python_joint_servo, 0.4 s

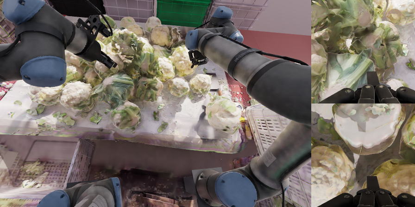R joints -82 -113 -86 -70 98 -133, 652 -316 172, 0 14 -99, 64 76 11, 0. L joints -83 -79 -109 -64 64 52, 503 120 344, 34 -40 -85, -77 -64 0, 0. Camera 70 2 757, 49 -9 -87, -9 -99 5
right.servo_j([-1.434, -1.978, -1.499, -1.223, 1.707, -2.325])
right.gripper.move(0.000)
left.servo_j([-1.441, -1.375, -1.894, -1.120, 1.115, 0.911])
left.gripper.move(0.000)

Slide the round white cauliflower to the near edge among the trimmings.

right.servo_j([-1.400, -1.980, -1.738, -0.827, 1.642, -2.277])
left.gripper.move(0.001)
